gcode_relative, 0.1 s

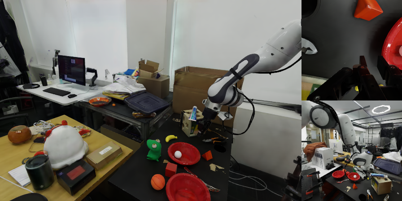R 614 -121 106, 8 29 -95, -5 96 29, 25. Camera 252 594 610, 70 -61 -37, -65 -76 2

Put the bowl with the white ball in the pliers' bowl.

G91 G1 X-0.1 Y6.4 Z-1.8 A0.7 B0.4 C0.1 S24.9
